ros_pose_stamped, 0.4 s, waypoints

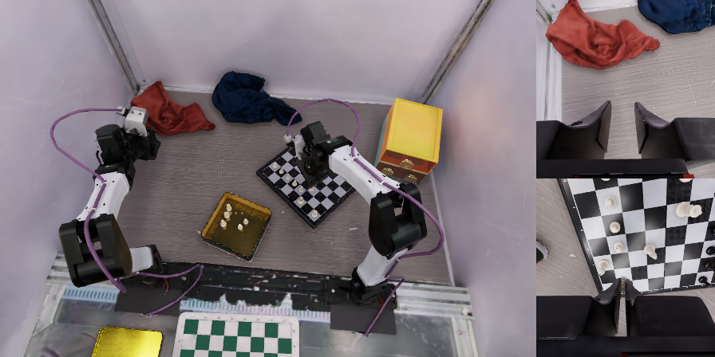R 306 -138 95, 25 20 -95, 63 -78 0, 7. L 372 362 165, 90 -13 -41, -15 -99 0, 32. Camera -195 -34 991, 49 3 -87, 8 -100 1
right_pose: {position: {x: 0.3064, y: -0.1377, z: 0.0946}, orientation: {x: -0.930, y: -0.328, z: -0.154, w: 0.054}}
right_gripper: {position: 0.0070}
left_pose: {position: {x: 0.3718, y: 0.3619, z: 0.1655}, orientation: {x: 0.837, y: -0.062, z: 0.542, w: 0.038}}
left_gripper: {position: 0.0320}

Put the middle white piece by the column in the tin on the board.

right_pose: {position: {x: 0.3098, y: -0.1314, z: 0.0566}, orientation: {x: -0.920, y: -0.339, z: -0.186, w: 0.063}}
right_gripper: {position: 0.0000}
left_pose: {position: {x: 0.3719, y: 0.3619, z: 0.1655}, orientation: {x: 0.838, y: -0.060, z: 0.542, w: 0.037}}
left_gripper: {position: 0.0318}
